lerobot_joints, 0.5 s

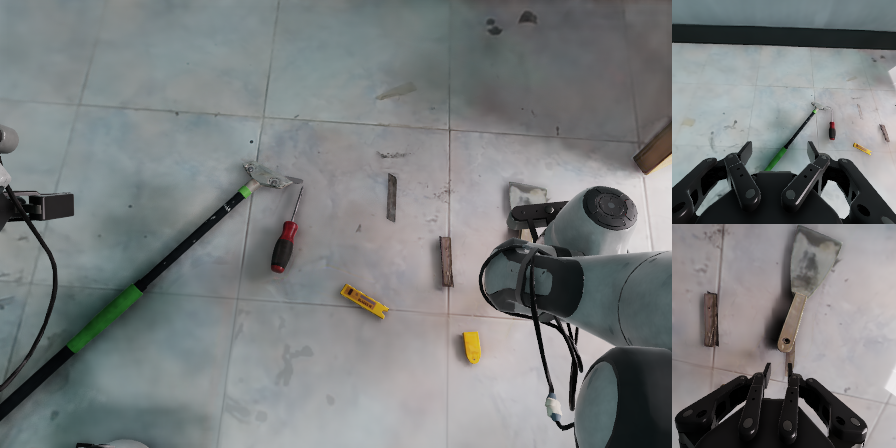R joints -19 4 8 -157 -3 159 -18, 386 -377 47, -2 -1 -100, 18 -98 1, 31. L joints 3 -63 8 -160 2 125 6, 349 360 390, 47 -2 -88, 2 -100 3, 89. Camera 75 -49 1090, 36 3 -93, 8 -100 0
{"right_j1.pos": -18.6, "right_j2.pos": 3.5, "right_j3.pos": 7.7, "right_j4.pos": -156.7, "right_j5.pos": -3.3, "right_j6.pos": 158.6, "right_j7.pos": -18.4, "right_grip.pos": 35, "left_j1.pos": 3.5, "left_j2.pos": -63.1, "left_j3.pos": 7.5, "left_j4.pos": -160.4, "left_j5.pos": 2.4, "left_j6.pos": 124.8, "left_j7.pos": 5.7, "left_grip.pos": 100}

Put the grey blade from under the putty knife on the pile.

{"right_j1.pos": -20.5, "right_j2.pos": 8.2, "right_j3.pos": 6.5, "right_j4.pos": -156.6, "right_j5.pos": -2.5, "right_j6.pos": 164.1, "right_j7.pos": -22.4, "right_grip.pos": 35, "left_j1.pos": 3.5, "left_j2.pos": -63.1, "left_j3.pos": 7.5, "left_j4.pos": -160.4, "left_j5.pos": 2.4, "left_j6.pos": 124.8, "left_j7.pos": 5.7, "left_grip.pos": 100}
